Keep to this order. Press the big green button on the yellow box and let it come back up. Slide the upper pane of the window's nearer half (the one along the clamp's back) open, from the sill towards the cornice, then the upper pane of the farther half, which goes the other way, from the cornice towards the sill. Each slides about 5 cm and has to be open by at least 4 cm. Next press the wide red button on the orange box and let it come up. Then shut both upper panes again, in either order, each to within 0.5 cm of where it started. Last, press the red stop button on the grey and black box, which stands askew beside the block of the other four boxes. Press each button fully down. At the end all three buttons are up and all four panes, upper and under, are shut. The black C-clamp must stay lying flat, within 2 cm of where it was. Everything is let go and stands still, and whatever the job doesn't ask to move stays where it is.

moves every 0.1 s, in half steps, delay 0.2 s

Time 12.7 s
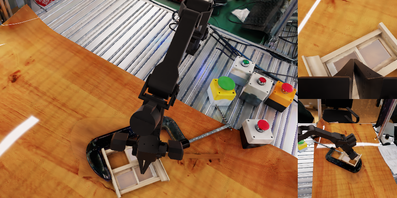C552 R515666312494581442401501511000

R500510500
R500512502
R500510500
R500510500
R500510500
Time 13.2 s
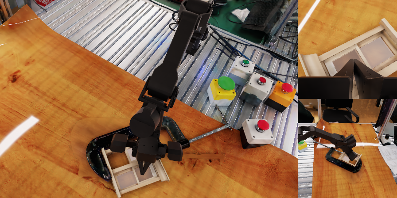C552 R515668312494581442401501511000

R502512500
R500500500
R500500500
R500506502
R500504500
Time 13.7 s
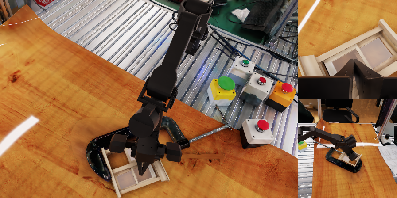C552 R514668312494581442401501512000

R490504497
R479504492
R475504488
R473506491
R479504490
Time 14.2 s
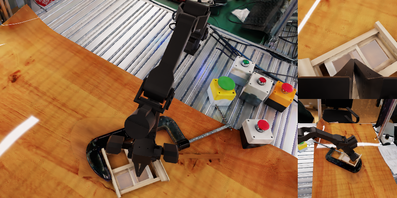C552 R511668310494581441401501512000

R479504490
R475504490
R473506491
R475504488
R475502490
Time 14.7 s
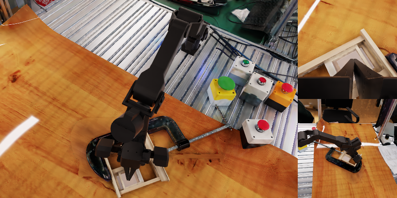C552 R504668307494581441401501512000

R487480495
R494456499
R521430514500496502500
R547412529502492504500
R560406536504490504500
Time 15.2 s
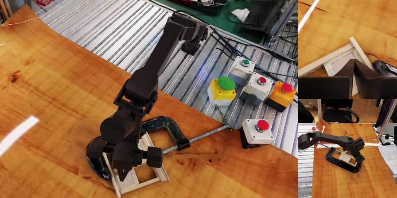C552 R502662307495581442401502512000

R560408536506490501500
R562408536506490501500
R562406534504490502500
R536444521502494502500
R511482507
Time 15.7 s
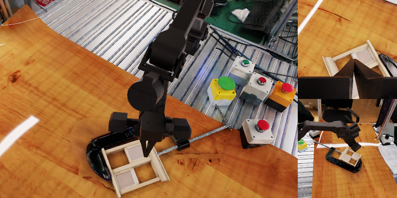C552 R516640314498583445400500503000

R498504500
hold
hold
hold
hold
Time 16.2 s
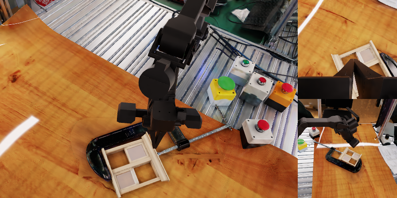C552 R519635316498584445400499502000

hold
R510500499500498500500
R544504496504494500500
R588510495508488497500
R633512499512482497500
R668516509514476497500
R693518525516470496500
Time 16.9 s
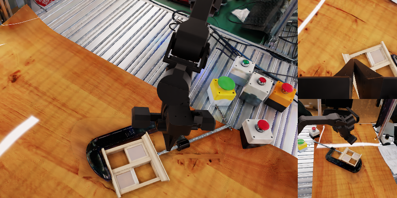C552 R534636315504586449400500493000

R709520544518466498500
R716520567520466500500
R716522593522464504500
R706522616523462506500
R688520632519462508500
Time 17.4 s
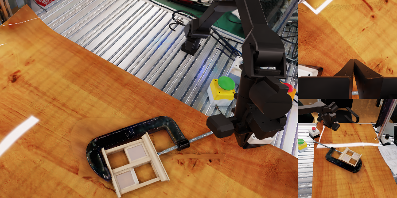C552 R587641328516593467406503465000

R665520644517462510500
R640518651515464513500
R613516650514466515500
R586514640512470515500
R563512624509474513500
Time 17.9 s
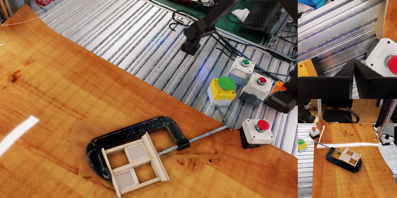C552 R628645364514598486423502437000

R542510602507478509500
R525506574503484508500
R514504543500492504500
R504502518
hold
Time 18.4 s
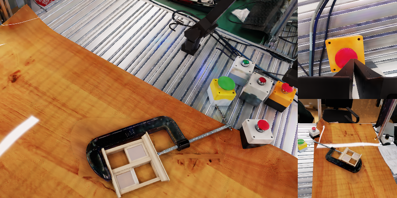C552 R638646386508599493434500425000

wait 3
R500504500
R504506500
R504508500
R504510500
R502510500
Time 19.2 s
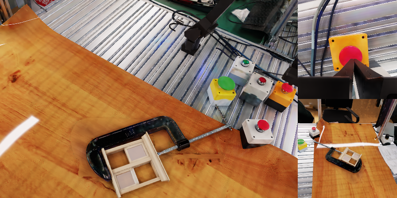C552 R638647387508599492434500425000

R504508500
R504508500
R504508500
R502508500
R500510500
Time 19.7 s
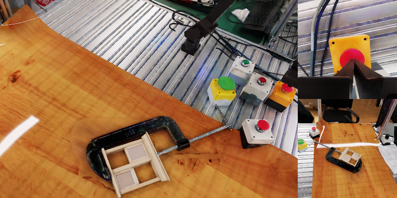C552 R639649387508599492434500425000

R500510500
R500512500
R502510500
R500510500
R498512502
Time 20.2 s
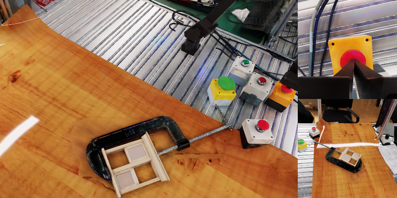C552 R639651387508599492434500424000

R500500500
R500500500
hold
hold
R500474502
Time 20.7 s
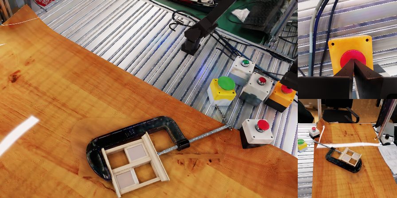C552 R639651387508599492434500425000

R500444502
R483428490498502498500
R464428481496506496500
R455434476494508499500
R456434478496508498500
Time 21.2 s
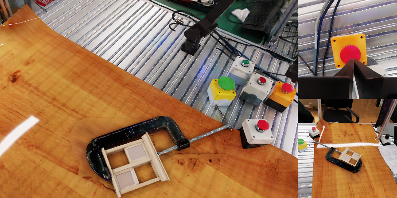C552 R637641386508599492433499426000

R456434478496508498500
R454434478496508498500
R475458486
R492486497
hold
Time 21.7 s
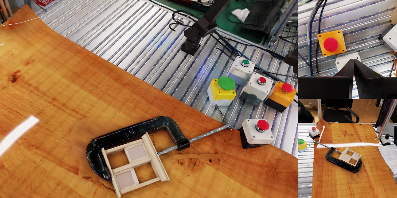C552 R627625381509599487428498430000

hold
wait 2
R499504492
R491508471498506496500
R478522442497514492500
R461530415495520490500
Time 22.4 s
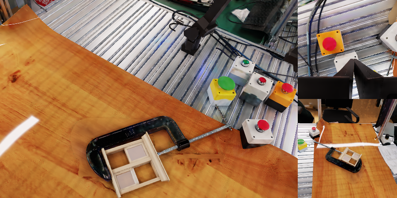C552 R626625378510599486427497431000

R443540393495526488500
R419546375491530489500
R392552366489534487500
R364554367487536487500
R339558373485538487500
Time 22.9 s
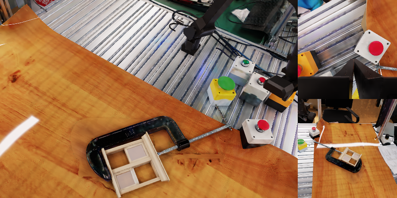C552 R608635351515596477413501450000

R316560384481538490500
R299560403479538492500
R288556427480538496500
R284554453482538498500
R291548477482534500500
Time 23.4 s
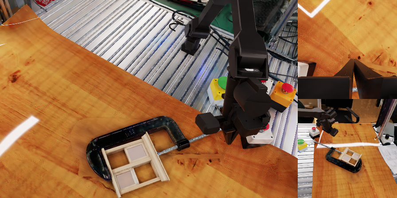C552 R566649327512590459402504479000

R307544495482530502500
R334538510484526502500
R365530517488522503500
R399522520492516503500
R443514514496508500500
